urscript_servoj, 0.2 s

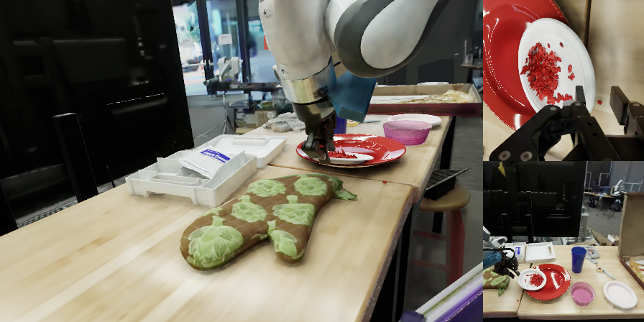R joints 10 -17 27 -154 -30 128 30, 356 134 64, 21 -46 -86, -37 78 -51, 32. Camera -78 585 270, 82 -47 -32, -52 -85 -9
servoj([0.1710, -0.3047, 0.4641, -2.6871, -0.5202, 2.2404, 0.5268])
rq_move(162)

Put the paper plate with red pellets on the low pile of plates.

servoj([0.1285, -0.1831, 0.5889, -2.6114, -0.6990, 2.0969, 0.7538])
rq_move(161)
